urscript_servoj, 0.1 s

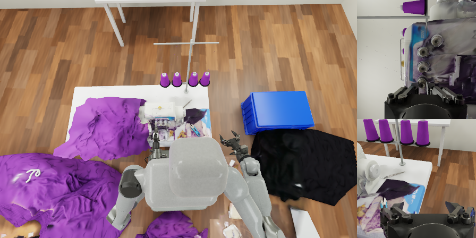R joints 43 -62 -107 138 40 -20 -17, 289 -329 213, 77 22 -60, 27 -96 0, 89. L joints 97 -68 -4 -112 80 34 -23, 365 155 180, 100 0 0, 0 0 -100, 18. Camera 11 18 1403, 31 -2 -95, -3 -100 1
servoj([0.7423, -1.0835, -1.8697, 2.4135, 0.6997, -0.3435, -0.2949]) # right
rq_move(0) # right
servoj([1.6931, -1.1878, -0.0611, -1.9535, 1.3943, 0.5907, -0.4049]) # left
rq_move(203) # left

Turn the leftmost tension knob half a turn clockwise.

servoj([1.7103, -1.2221, -0.0914, -1.9529, 1.4233, 0.5547, -0.3994]) # left
rq_move(159) # left
